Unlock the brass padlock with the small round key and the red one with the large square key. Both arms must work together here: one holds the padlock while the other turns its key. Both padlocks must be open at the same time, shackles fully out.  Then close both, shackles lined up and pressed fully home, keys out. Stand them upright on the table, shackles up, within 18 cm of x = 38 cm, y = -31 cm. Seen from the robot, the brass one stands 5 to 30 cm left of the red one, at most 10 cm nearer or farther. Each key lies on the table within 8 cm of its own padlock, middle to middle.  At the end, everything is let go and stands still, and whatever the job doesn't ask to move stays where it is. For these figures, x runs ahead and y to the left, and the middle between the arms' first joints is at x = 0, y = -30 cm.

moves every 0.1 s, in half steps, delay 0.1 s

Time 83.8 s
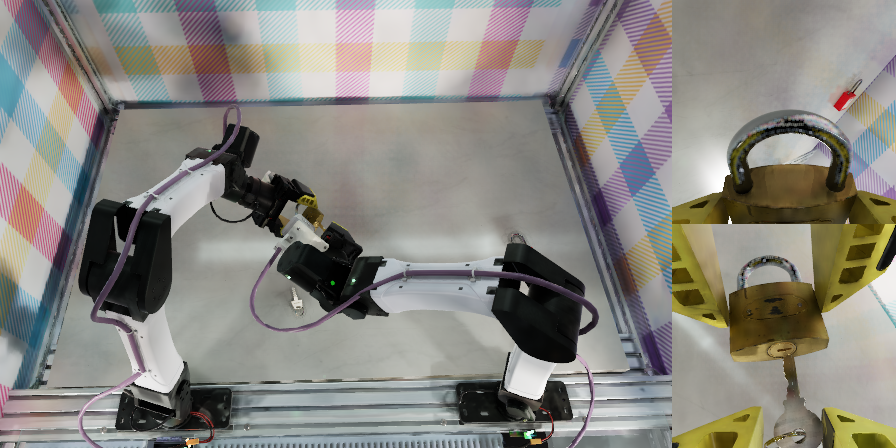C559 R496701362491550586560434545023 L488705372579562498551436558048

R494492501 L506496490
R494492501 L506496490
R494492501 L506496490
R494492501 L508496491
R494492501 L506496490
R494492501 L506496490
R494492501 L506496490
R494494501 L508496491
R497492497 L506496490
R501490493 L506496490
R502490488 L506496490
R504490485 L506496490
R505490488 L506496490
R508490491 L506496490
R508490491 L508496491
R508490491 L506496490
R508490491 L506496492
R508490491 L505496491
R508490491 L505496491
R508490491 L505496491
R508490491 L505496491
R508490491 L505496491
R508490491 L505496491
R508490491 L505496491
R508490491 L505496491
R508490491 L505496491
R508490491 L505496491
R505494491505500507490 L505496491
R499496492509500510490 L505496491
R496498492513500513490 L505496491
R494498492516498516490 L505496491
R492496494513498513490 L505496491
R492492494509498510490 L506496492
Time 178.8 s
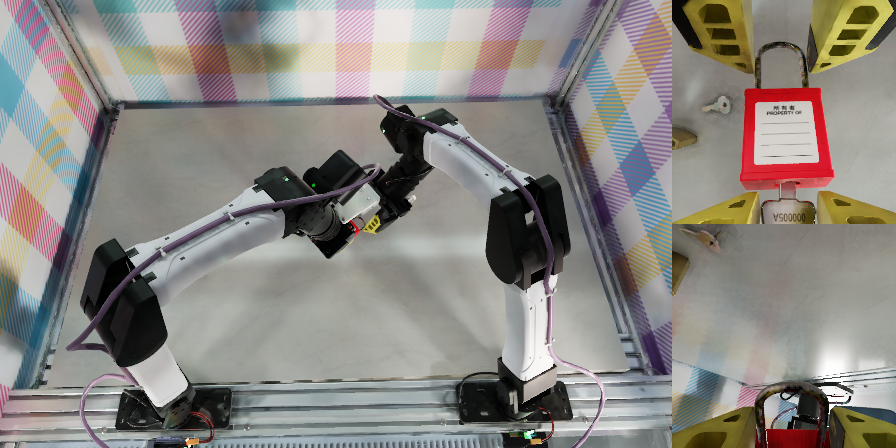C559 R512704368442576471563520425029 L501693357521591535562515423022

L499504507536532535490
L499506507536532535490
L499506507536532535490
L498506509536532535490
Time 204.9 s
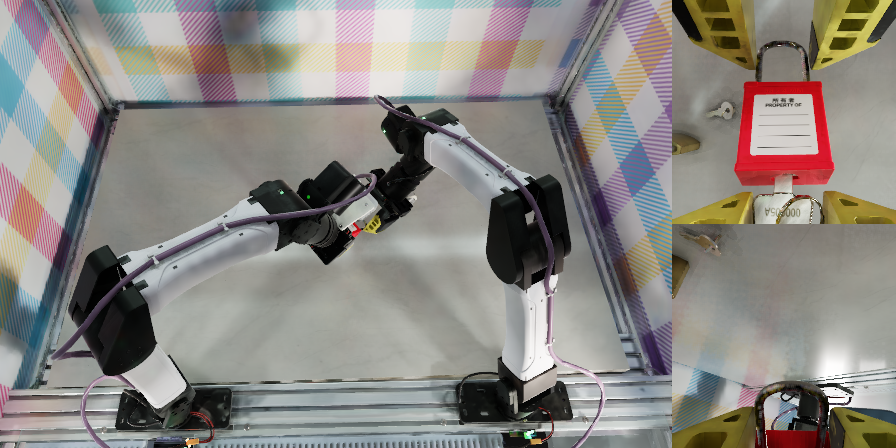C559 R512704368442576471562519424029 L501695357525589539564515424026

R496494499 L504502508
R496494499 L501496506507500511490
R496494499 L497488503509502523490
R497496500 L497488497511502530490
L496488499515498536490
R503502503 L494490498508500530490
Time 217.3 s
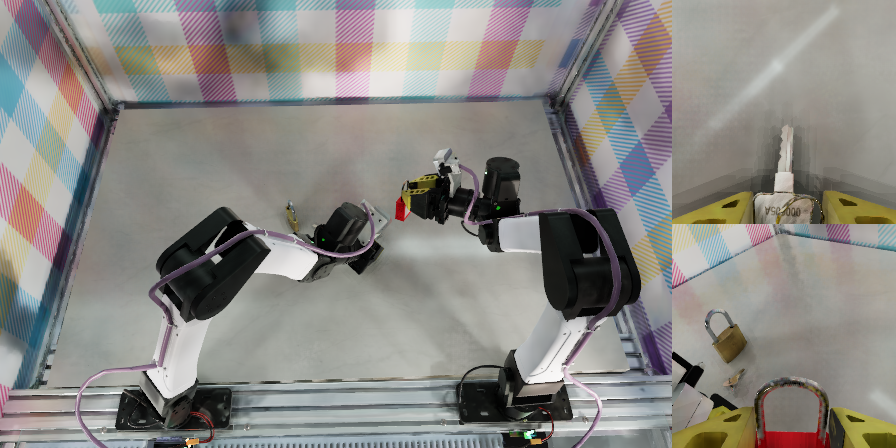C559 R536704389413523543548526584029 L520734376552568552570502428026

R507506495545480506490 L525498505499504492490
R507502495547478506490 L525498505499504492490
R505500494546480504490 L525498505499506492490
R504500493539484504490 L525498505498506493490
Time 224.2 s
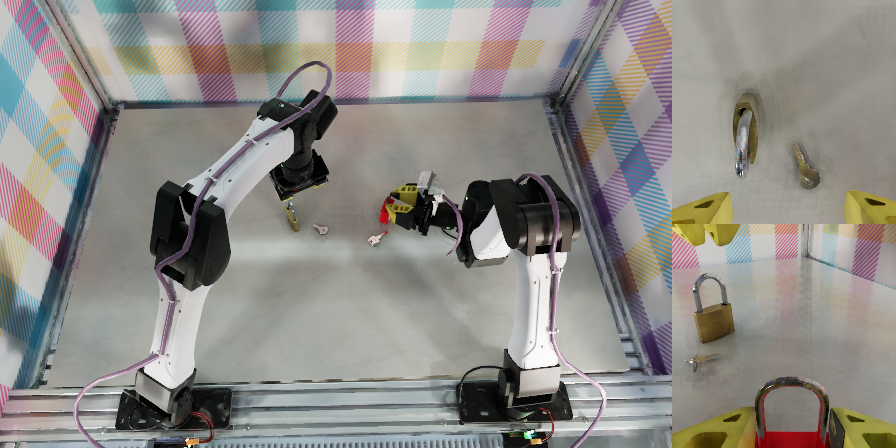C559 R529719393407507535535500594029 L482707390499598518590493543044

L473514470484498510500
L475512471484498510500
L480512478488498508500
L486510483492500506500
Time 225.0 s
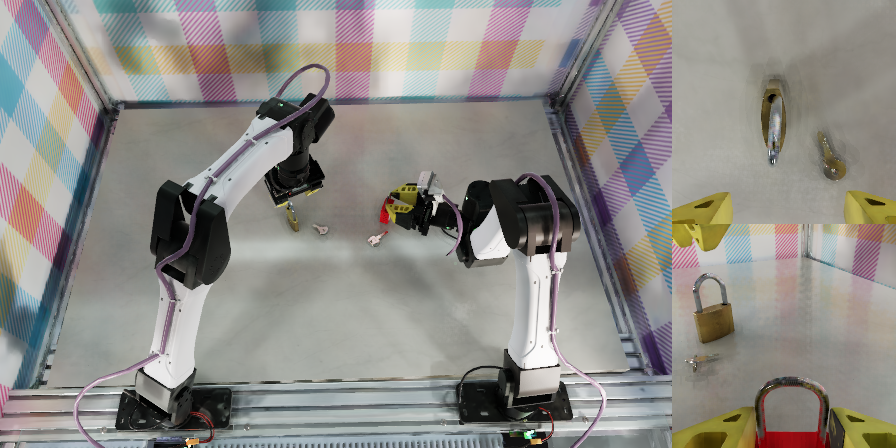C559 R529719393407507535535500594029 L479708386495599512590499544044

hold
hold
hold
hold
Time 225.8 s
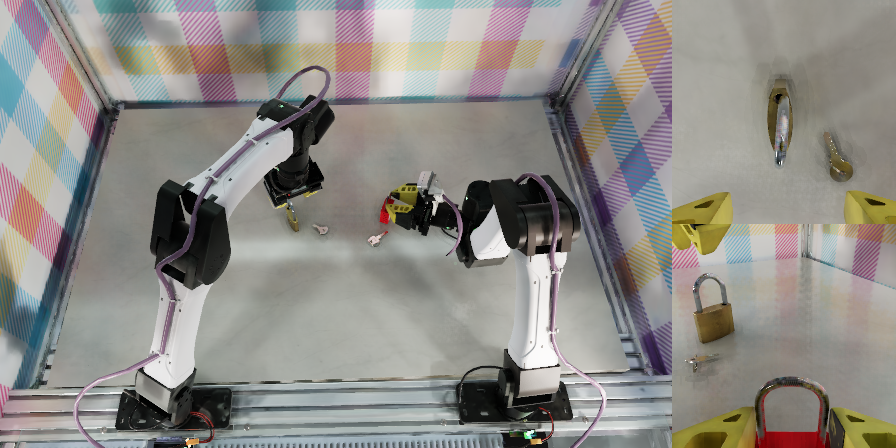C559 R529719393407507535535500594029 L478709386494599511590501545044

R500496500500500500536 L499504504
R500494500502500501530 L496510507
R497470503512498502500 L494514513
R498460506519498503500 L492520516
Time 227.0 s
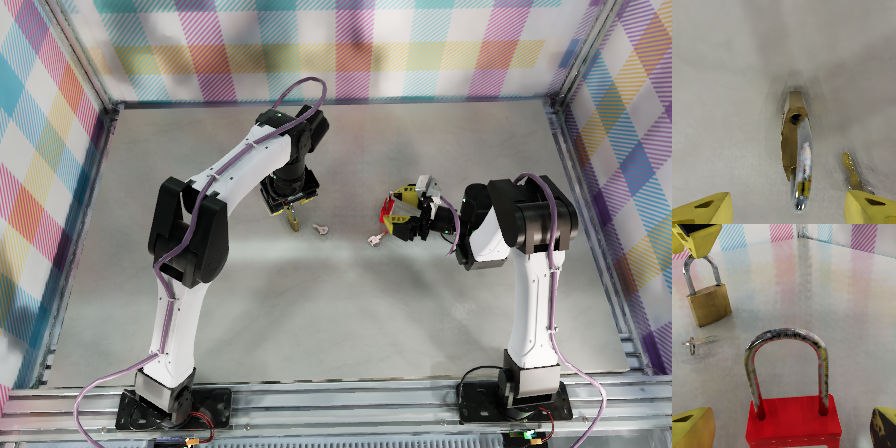C559 R529725392408512536537508592064 L476716386492599509589502546044

R539430488519496503500 L504504514504504495500
R544416487519494503500 L503504513503504497500
R545414483514494502500 L504502511503504497500
R550422477510492501500 L502502510
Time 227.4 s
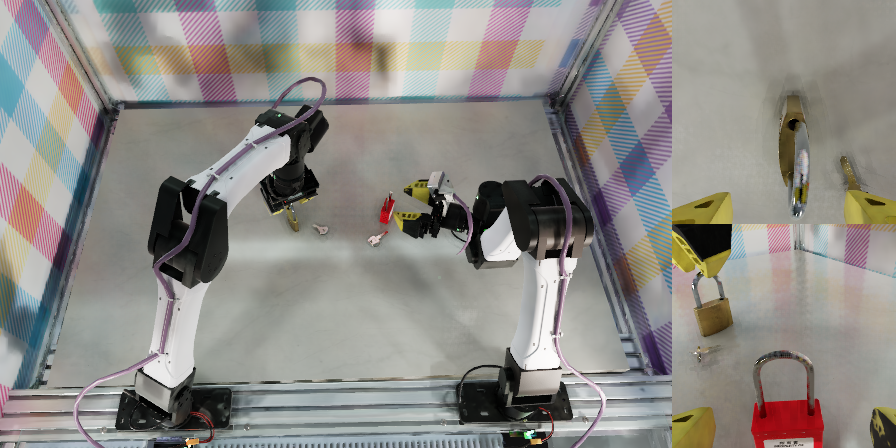C559 R535718392408509538538504592064 L476716387493599510589502546044

R551432473508492499500 L505502507
R546450473506492499500 L505502504
R540464471503492500500 L504502501
R534474471502492501500
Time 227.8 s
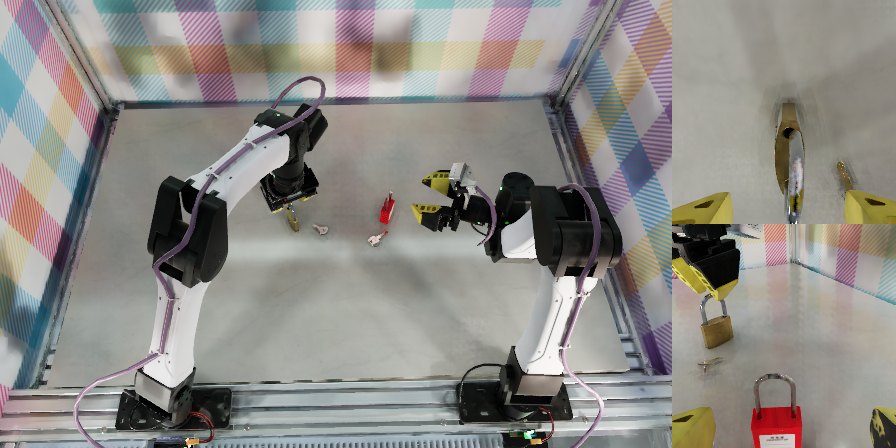C559 R543709390408508539539502592064 L476716388493599511589501545044

R531476472504492501500
R528474476506492499500
R522474477507492501500
R517474480507492501500
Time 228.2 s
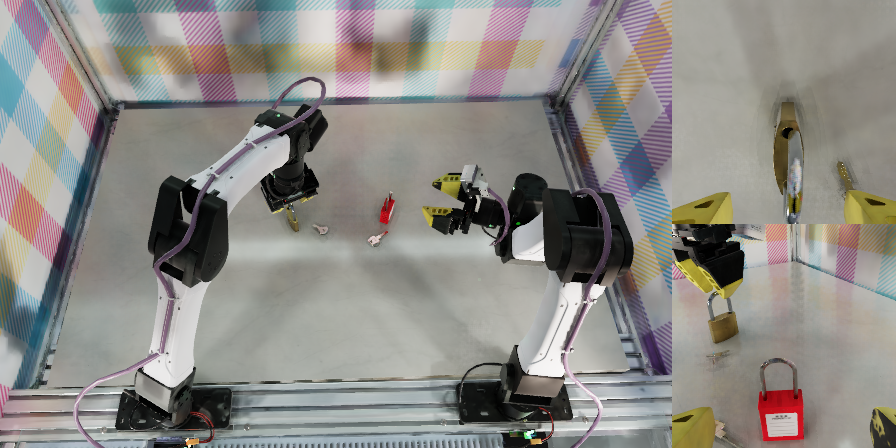C559 R548708388408509538539503592064 L476717388494599511590501544044

R517476480507492501500
R518476481507492501500
R520474483507494501500
R517476483507494501500
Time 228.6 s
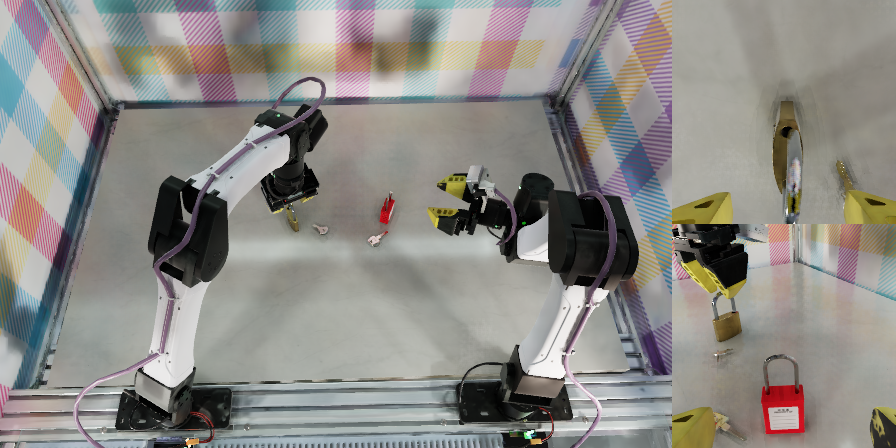C559 R550707387408509538538503592064 L476717388494599511590501544044

R511478483507494501500
R506480484507494501500
R504480485507494501500
R505478488507494501500
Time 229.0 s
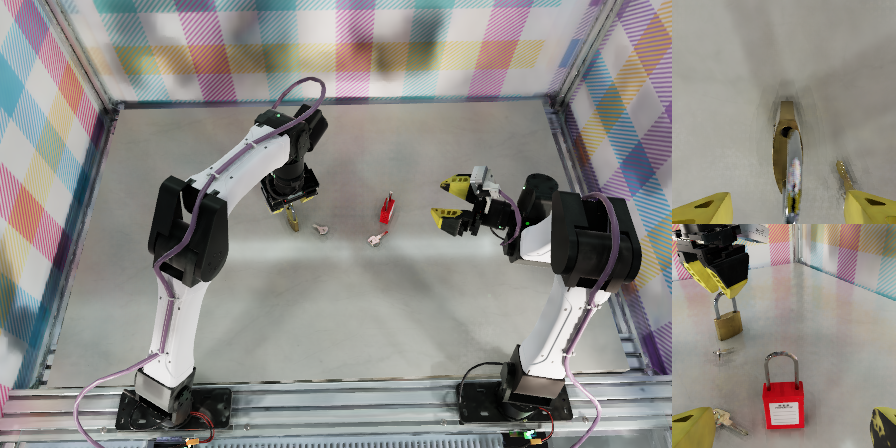C559 R551707386408508537538504592064 L476717388494599511590501544044

R503476490508494499500
R503478490508494499500
R504480493507496501500
R502490494
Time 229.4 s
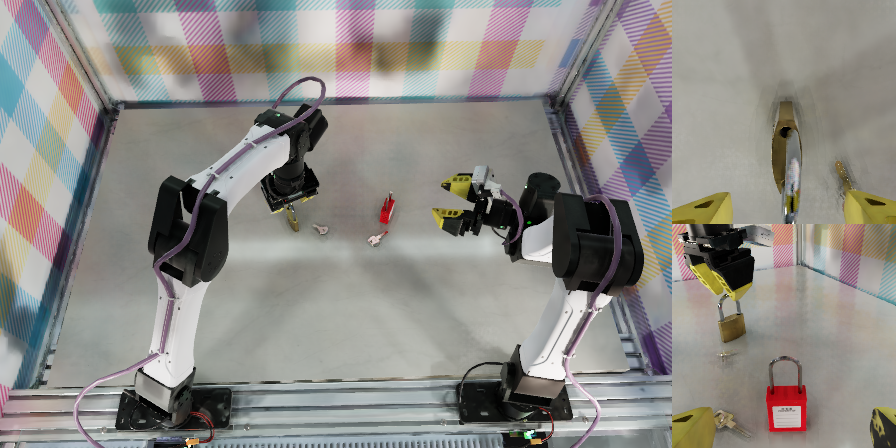C559 R551705385407508536536502593064 L476717388494599511590500544044

R503498497
hold
hold
hold
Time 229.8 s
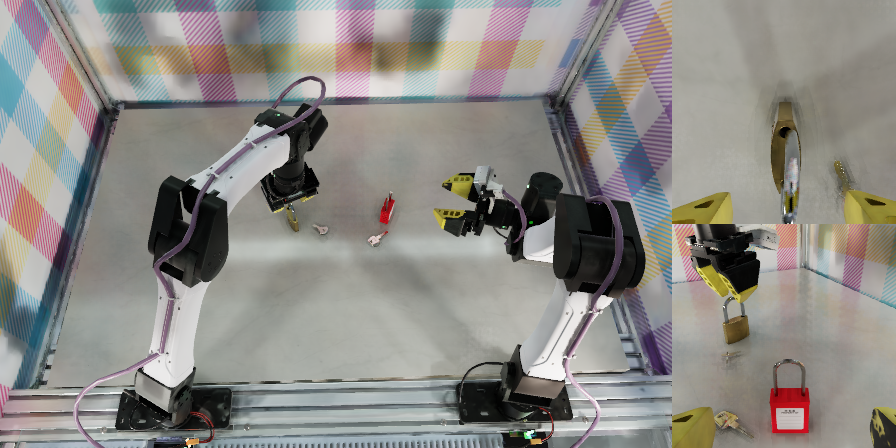C559 R552704384407507535535501594064 L476716388494599511590500544044

hold
hold
hold
hold
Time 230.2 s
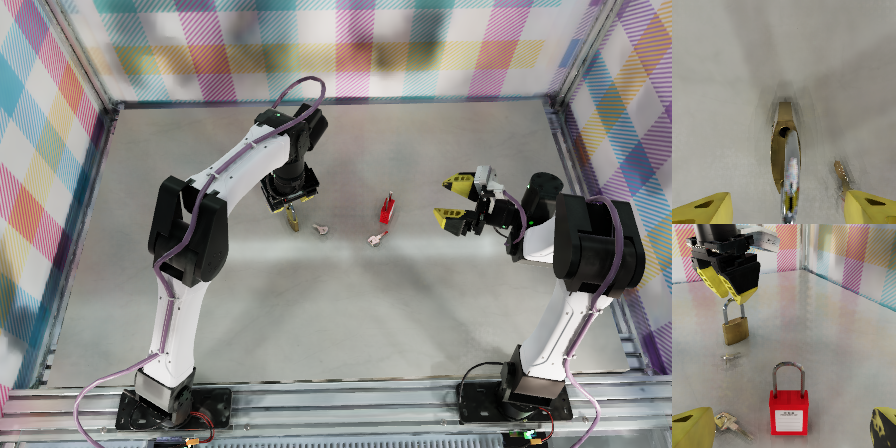C559 R552704384407507535535500594064 L476716388494599511590500544044

hold
hold
L497500500500500500460
L497500500500500500460
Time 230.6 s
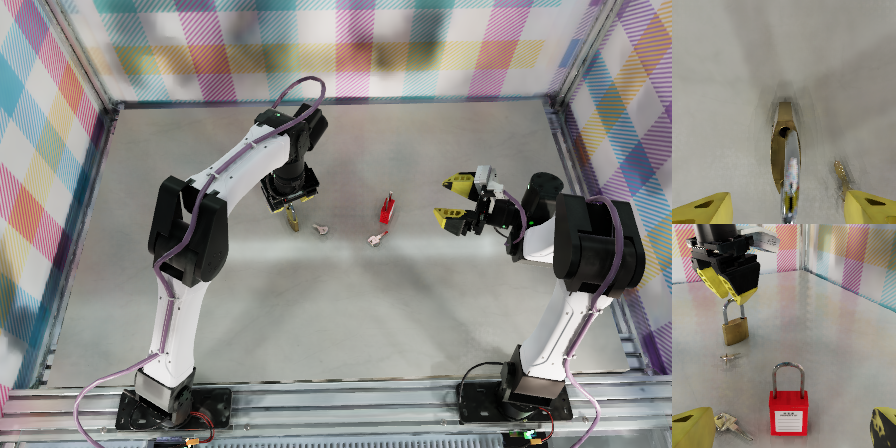C559 R552704385407507535535500594064 L476716388494599511590500544034

L497500500500500500477
L497500500500500500495
L497500500500500500495
L497500500500500500495
L497502500500494500495
L496504499500488500495
L496504499500488500495
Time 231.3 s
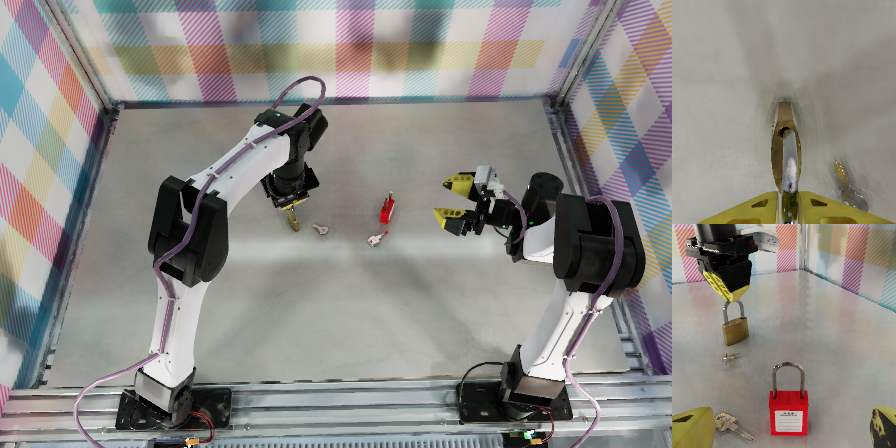C559 R552704385407507535535500594064 L476716388494599511590500545006

L496504499500490500495
L497504500502492501495
L497504500500494503495
L497504500500494503495
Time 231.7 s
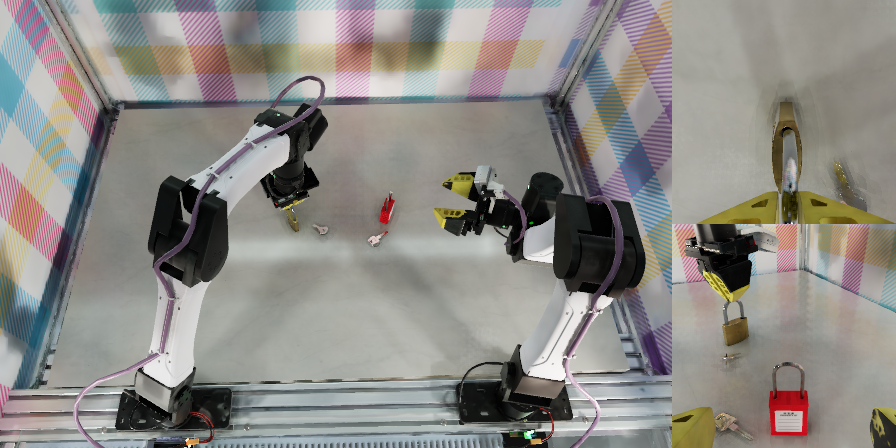C559 R552704385407507535535500594064 L476716388494599511588500547006

L497504500500494503495
L497504500
L497502500
hold
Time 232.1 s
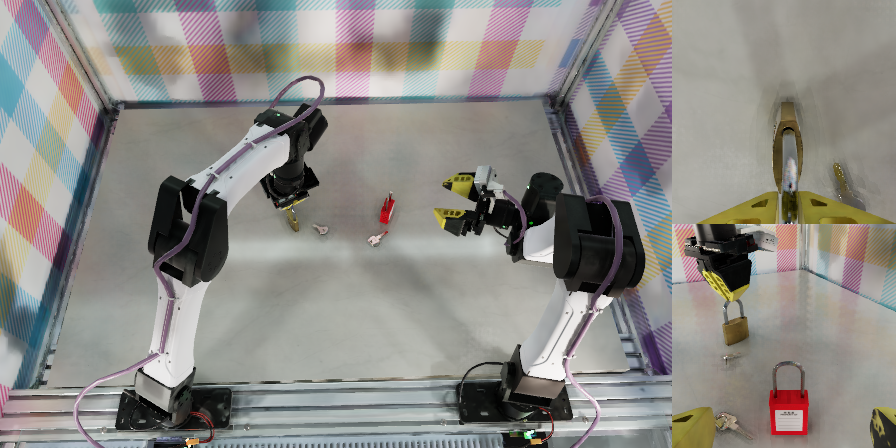C559 R552704385407507535535500594064 L476716388494599511587500549006

hold
hold
hold
hold
hold
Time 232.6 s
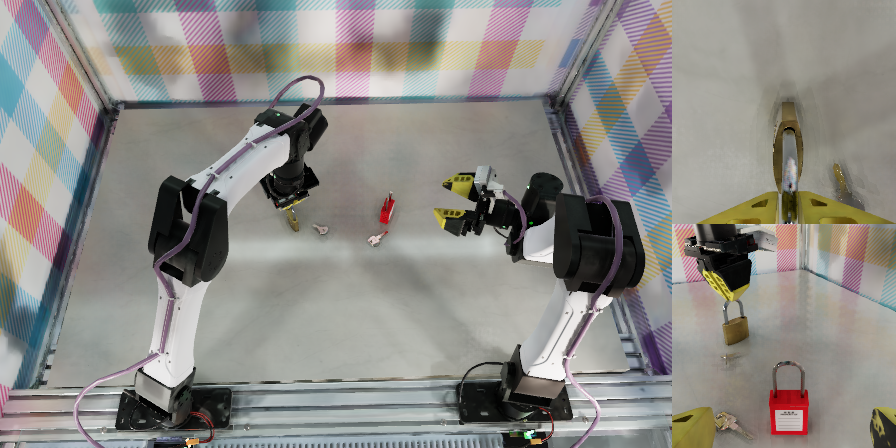C559 R552704385407507535535500594064 L476716388494599511587500549006

hold
L497506500
L497508500
L497512500
L497514500
L498518499
L498522499
L498526499
L497530497
L497534497
L497534497
L497532497
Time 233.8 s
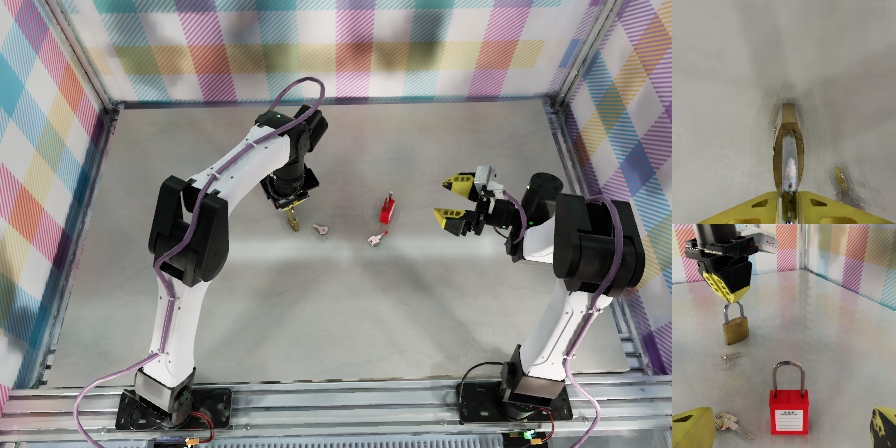C559 R552704385407507535535500594064 L476717388493599511587500549006

L497532497
L497532497
L497532497
L497532497
L497532497
L497532497
L497532497
L497532497
L497532497
L497532497
L498532496
L498532496
L497526497
L497518497
L497512497
L497506497
L498500499
L498494499
L498496499
hold
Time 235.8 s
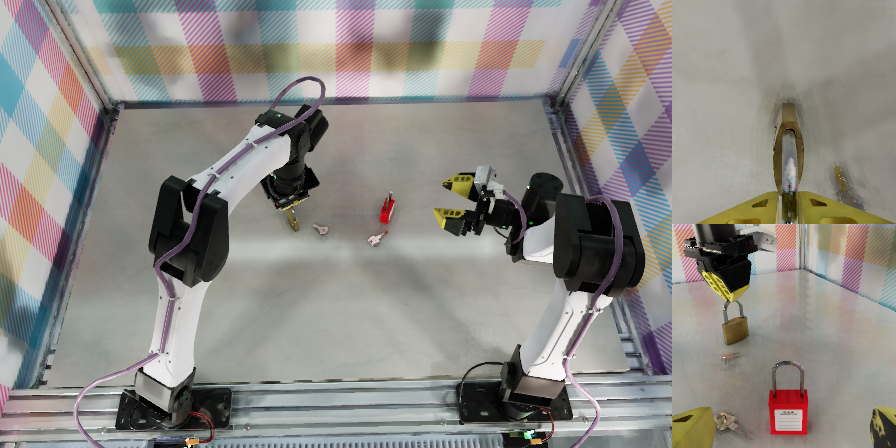C559 R552704385407507535536500593064 L476717388493599511587501549006

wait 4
L500502500498504499496
L500504500498506499496
L500504500498506499495
hold
hold
hold
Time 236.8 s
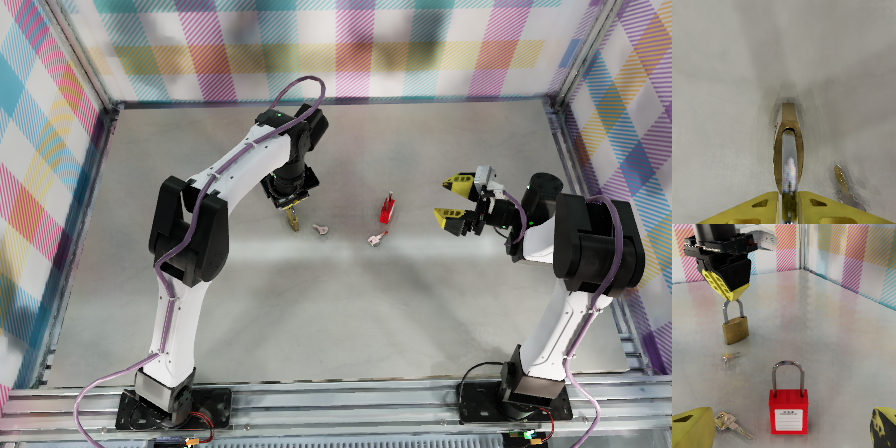C559 R552704385407507535536501593064 L476716388493599511587501549006

hold
hold
hold
hold
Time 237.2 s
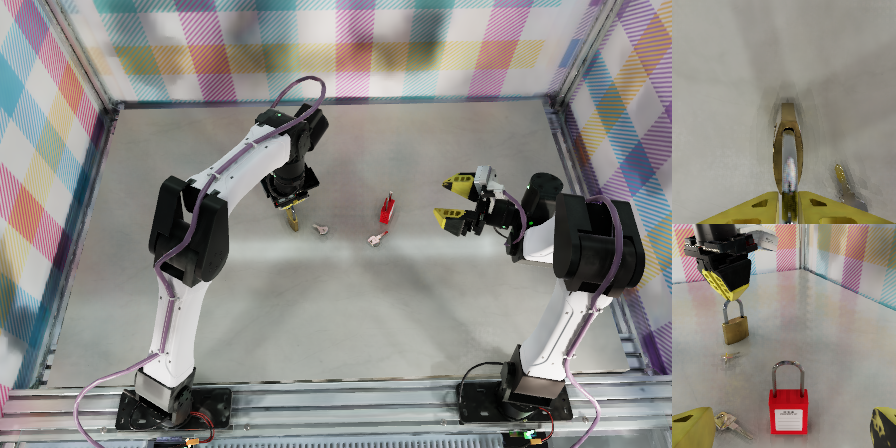C559 R552704385407507535536501593064 L476716388493599511588501547006

L500504497
hold
hold
hold
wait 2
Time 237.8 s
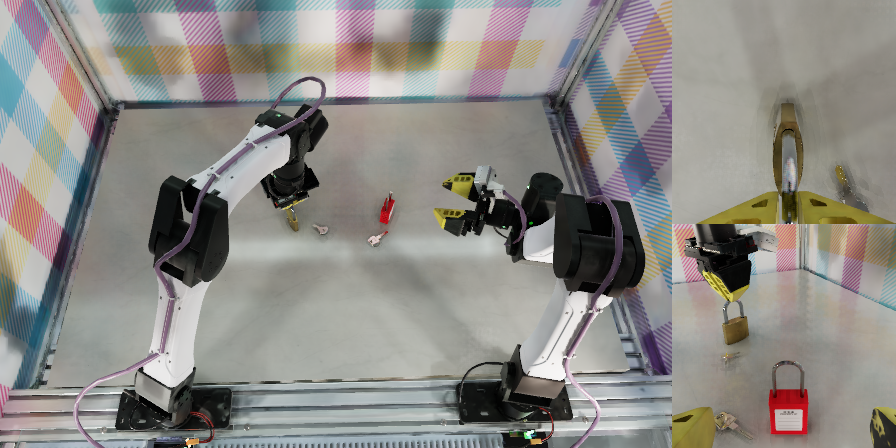C559 R552704385407507535536501593064 L476717388493599511588501547006

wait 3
L501500498
L501504498
L501506498
L501508498
L501510498
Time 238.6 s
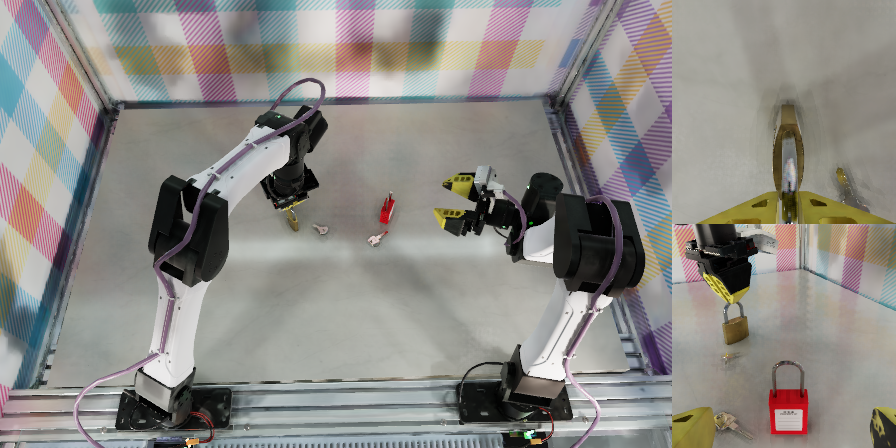C559 R552704385407507535536501593064 L476718388493599511588501547006

L501512498
L501512498
L501514498
L501518498
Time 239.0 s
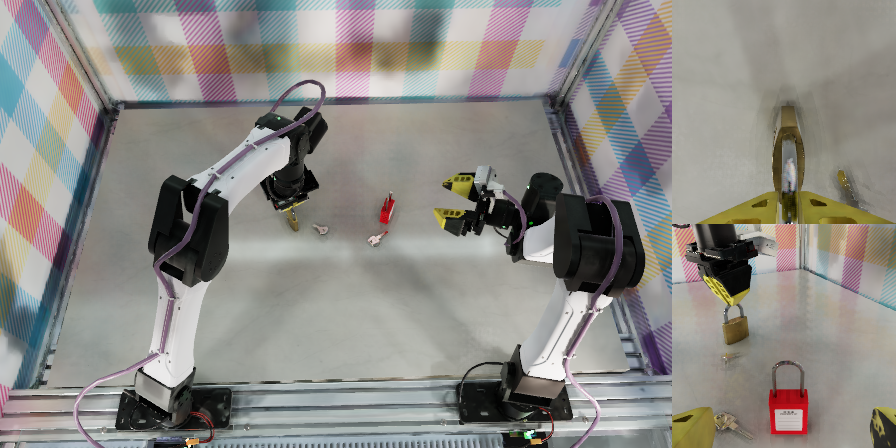C559 R552704385407507535536501593064 L476719388493599511588500547006

L501522498
L501522498
L501522498
L500522497
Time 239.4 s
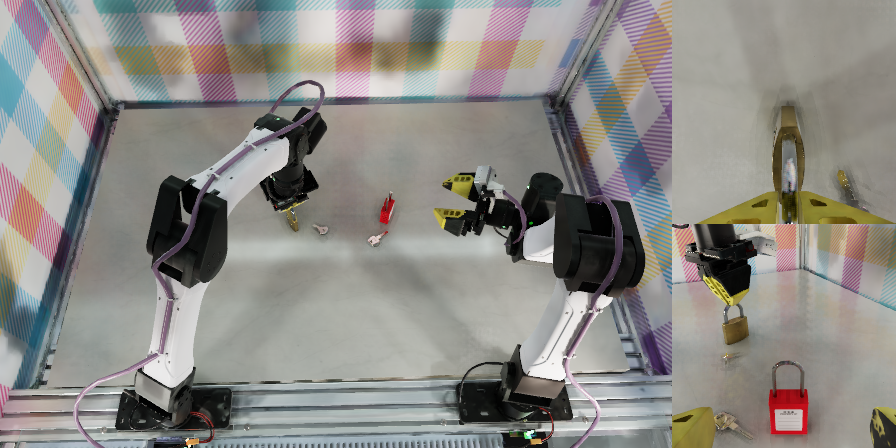C559 R552704385407507535536501593064 L476719388494599512588500547006

L500522497
L500522497
L500522497
L500522497
L500522497
L500522497
L500522497
L500522497
L500522497
L500522497
L500518497496500502539
L500514497496500502539
L501510498499500502526
L506496502
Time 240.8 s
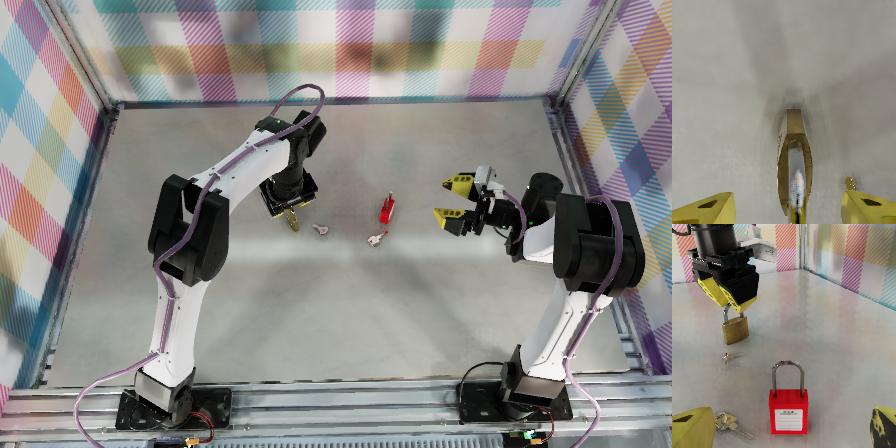C559 R552704385407507535536501593064 L475721388493599510588501547042

L507486504
L508480506
L508470506
L509462505
L509448505
L510434503
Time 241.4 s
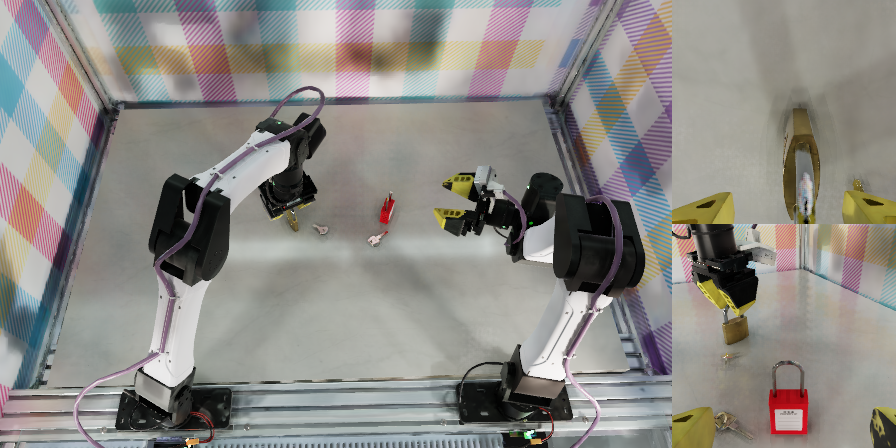C559 R552704385407507535536501593064 L475722387492599509588503547043

L513420500505500497500
L515416492
L518414481
L520414473
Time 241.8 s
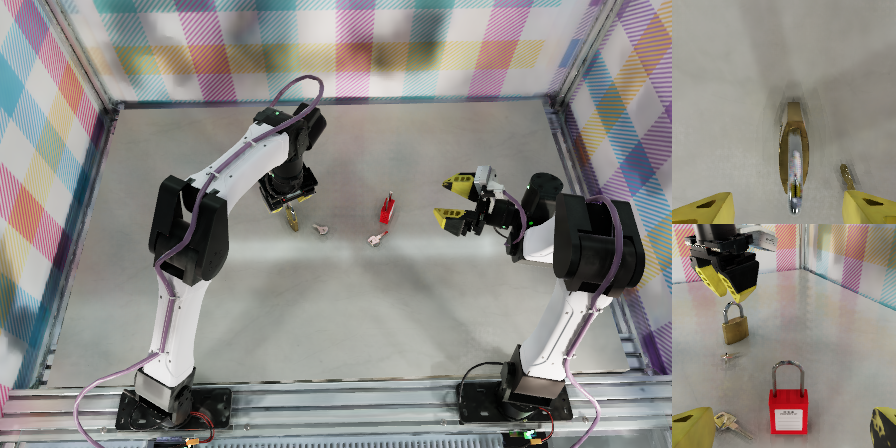C559 R552704385407507535536501593064 L475716388493599510588502547043

L520420473
L522426474
L518434481507500498500
L516438487508500496500
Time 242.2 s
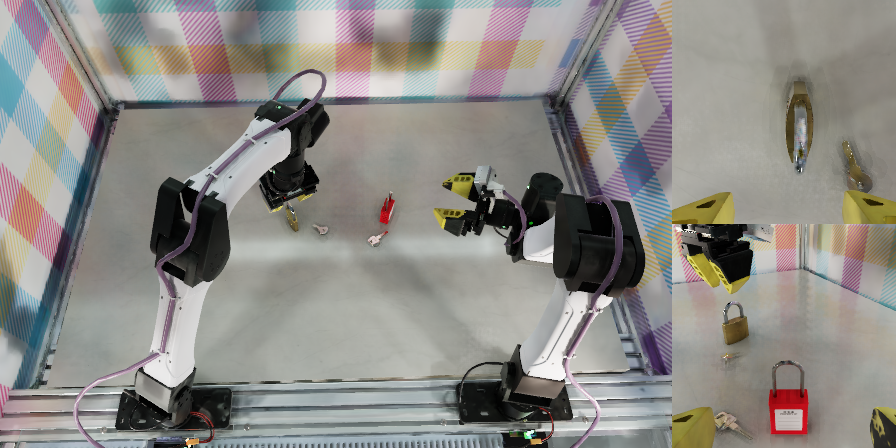C559 R552704385407507535536501593064 L476712385491599507588504547043

L514442493509500495500
L515442494511500496500
L515442497512500495500
L515442497512500495500
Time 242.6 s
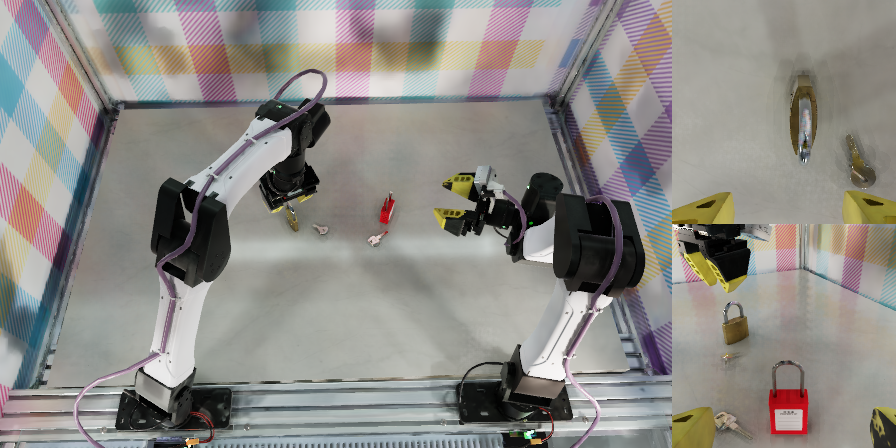C559 R552704385407507535536501593064 L476711384491599506588505547043

L513448497512500495500
L507462498508500496500
L500480500
L499500502
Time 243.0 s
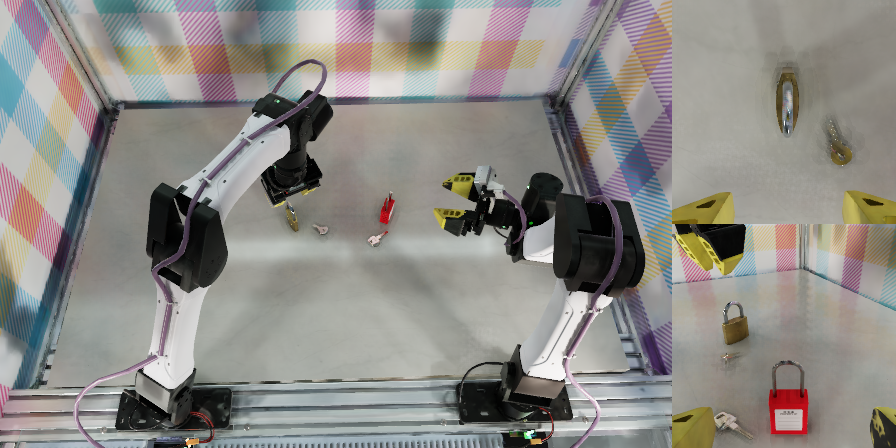C559 R552704385407507535536501593064 L478704384494599511588500547043

L499508502
L499510502
L499510502
L499510502
L499508502
L499508502
L499508502
L499508502
L499508502
L499508502
L499508502
L499508502
L500508500
L500508500
L500508500
L500508500
L500508500
L502506501
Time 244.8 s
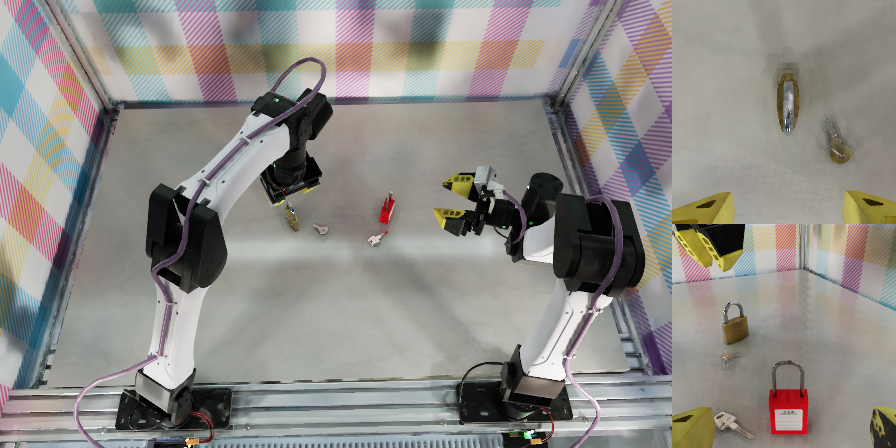C559 R552704385407507535536501593064 L478703384494599511588500547043

L500504503
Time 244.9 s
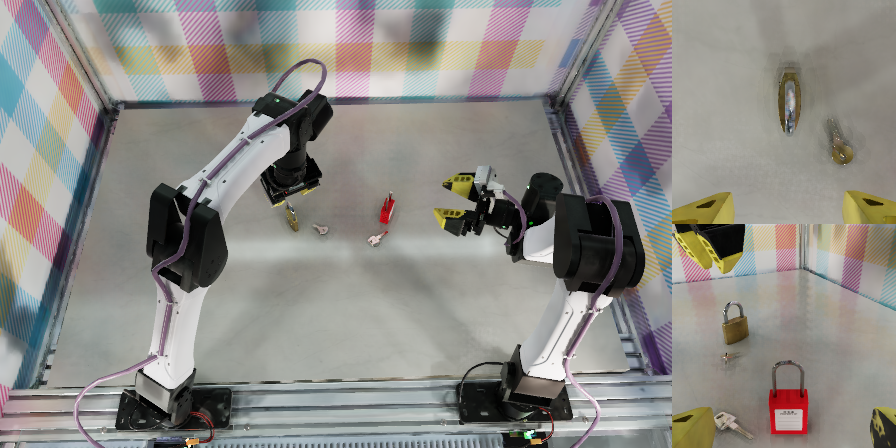C559 R552704385407507535536501593064 L478704384493599511588501547043

done
